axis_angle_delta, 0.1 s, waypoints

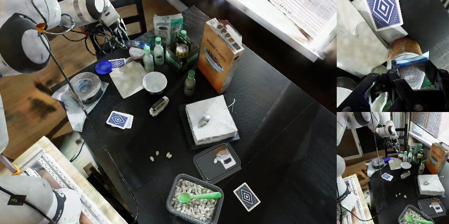R 660 360 112, 20 -26 -95, 82 58 1, 48. Camera 233 -298 901, 33 29 -90, 66 -75 -1

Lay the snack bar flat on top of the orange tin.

position: 1.7 -0.2 -2.1; rotation: 0.21 0.24 -0.95 9.1; gripper: 0.8
